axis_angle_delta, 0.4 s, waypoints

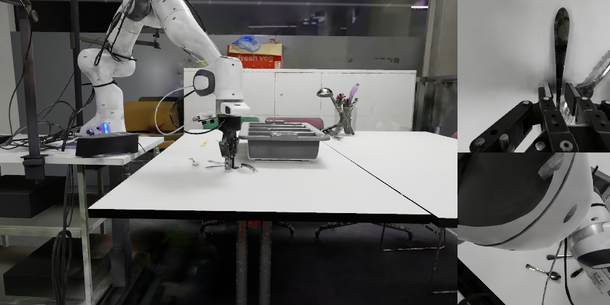R 542 -366 18, 0 0 -100, 29 96 0, 22. Camera 607 -1456 266, -6 98 -18, 100 6 0

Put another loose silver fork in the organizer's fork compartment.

position: -0.2 0.2 0.2; rotation: 0.66 0.75 -0.03 0.4; gripper: 0.0
